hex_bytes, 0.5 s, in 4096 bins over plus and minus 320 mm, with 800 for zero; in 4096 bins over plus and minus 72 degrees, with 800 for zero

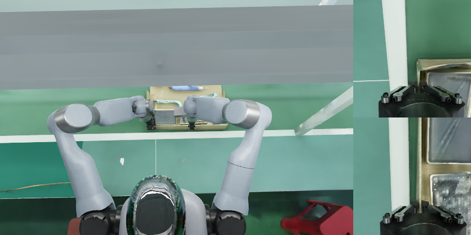R 73 1271 460, 1 100 0, 0 0 100, 9. L -126 1271 459, 19 98 0, 0 0 100, 5. Camera 1285, -1 92 38, 100 1 0

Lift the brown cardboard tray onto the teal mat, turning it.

7FF7F46F77EC80B808FFF7C97F76F07E780C808FFF
